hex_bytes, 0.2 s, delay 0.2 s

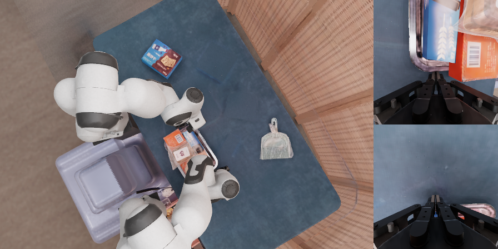R 134 1349 -98, -7 99 11, -83 0 -56, 1. L -19 1351 136, -15 96 -25, -80 -26 -55, 2. Camera 1383, 0 99 10, 100 0 0

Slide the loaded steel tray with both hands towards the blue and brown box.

6CE82B82D7FB7FF83CFEC6C77ED7D47FE7FD819FFE
